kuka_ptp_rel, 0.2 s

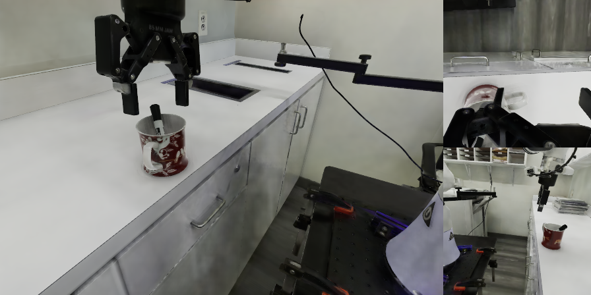R joints 5 -12 5 -137 15 122 7, 433 123 161, -9 20 -98, 12 97 19, 87. Camera 224 357 288, 37 -77 -52, -89 -45 3

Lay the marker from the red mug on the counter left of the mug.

PTP_REL {A1 -0.51, A2 -0.48, A3 0.34, A4 -0.44, A5 -1.37, A6 1.54, A7 2.79}
